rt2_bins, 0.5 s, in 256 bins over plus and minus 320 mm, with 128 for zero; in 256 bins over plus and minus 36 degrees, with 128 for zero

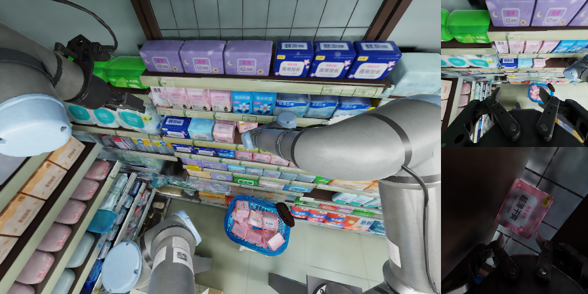R 808 -142 67, 99 -6 -12, 14 46 88, 77. L 375 360 427, 47 -1 -88, -1 -100 0, 88. Camera 73 -4 764, 52 19 -83, 20 -98 -10

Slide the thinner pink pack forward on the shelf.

0 130 128 128 128 128 126 31 128 128 128 128 128 128 0
